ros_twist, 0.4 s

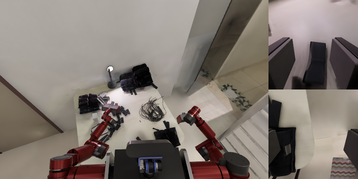R 433 -361 121, 17 3 -98, 18 -98 0, 77. L 681 258 34, 79 -19 -59, -23 -97 0, 39. Camera -85 39 1232, 62 1 -78, -2 -100 -3

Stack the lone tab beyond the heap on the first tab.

right_twist: {linear: {x: 0.000, y: 0.000, z: 0.000}, angular: {x: 0.00, y: 0.00, z: 0.00}}
right_gripper: {position: 0.078}
left_twist: {linear: {x: 0.003, y: 0.000, z: 0.001}, angular: {x: -0.01, y: 0.01, z: -0.05}}
left_gripper: {position: 0.038}
